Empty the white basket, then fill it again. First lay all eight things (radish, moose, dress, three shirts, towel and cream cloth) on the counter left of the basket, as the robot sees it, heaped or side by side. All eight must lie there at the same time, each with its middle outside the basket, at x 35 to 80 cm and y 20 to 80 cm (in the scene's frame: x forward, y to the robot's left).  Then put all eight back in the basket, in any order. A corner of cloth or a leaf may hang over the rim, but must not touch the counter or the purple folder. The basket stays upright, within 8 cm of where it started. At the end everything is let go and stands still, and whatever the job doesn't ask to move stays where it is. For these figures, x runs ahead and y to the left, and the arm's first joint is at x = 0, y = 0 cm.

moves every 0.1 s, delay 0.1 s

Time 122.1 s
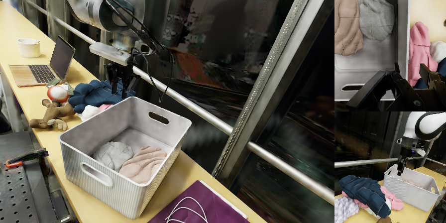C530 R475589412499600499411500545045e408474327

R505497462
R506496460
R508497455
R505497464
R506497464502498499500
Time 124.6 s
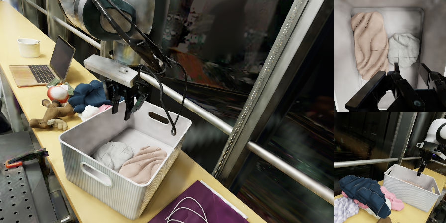C530 R483587378500600501410500544045e404464310

hold
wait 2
R504510508501500503500
R507519515502499506500
R510532519503499508500
R513543523503499509500
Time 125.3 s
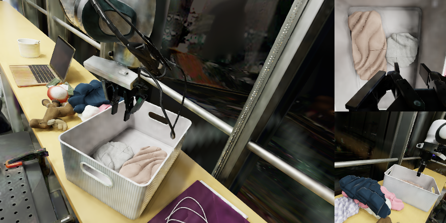C530 R483590379496600503410495543045e406466312

R514550525503499510500
R511554523502499507500
R508556520501500504500
R504556518
R502540515
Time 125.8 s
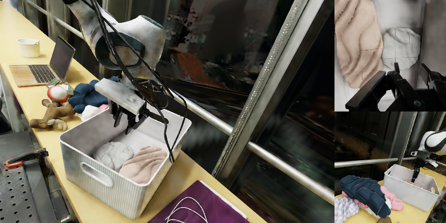C530 R484608383489599506411487543045e415473319

R500539514
R500540513
R499545512
R499548511
R498548511
